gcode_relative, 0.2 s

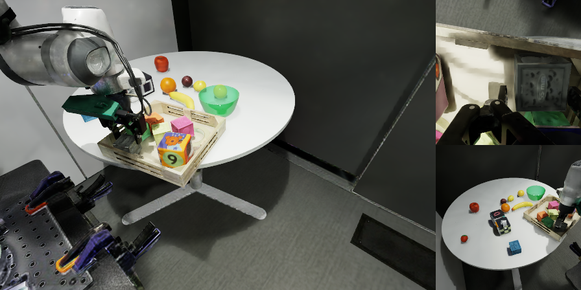R 405 116 53, -1 0 -100, -41 91 0, 71. Camera 206 -426 480, 55 50 -67, 66 -75 -2

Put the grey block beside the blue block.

G91 G1 X-1.8 Y-0.8 Z-5.8 A0.0 B0.0 C0.0 S71.3
